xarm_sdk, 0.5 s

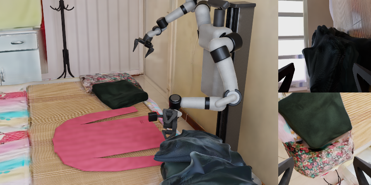R 270 -490 306, 46 -10 -88, 86 -19 47, 89. L 434 364 175, 54 83 -14, -5 -14 -99, 89. Camera 1014 1651 910, -30 -88 -36, -95 33 0
right.set_servo_cartesian([269.6, -490.1, 306.1, 151.9, 0.1, 77.7])
right.set_gripper_position(844)
left.set_servo_cartesian([433.7, 363.9, 175.1, -98.3, -1.7, -32.7])
left.set_gripper_position(840)

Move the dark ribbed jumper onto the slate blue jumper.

right.set_servo_cartesian([269.6, -489.8, 305.9, 151.9, 0.1, 77.8])
left.set_servo_cartesian([401.1, 370.0, 158.5, -96.1, -0.3, -28.0])
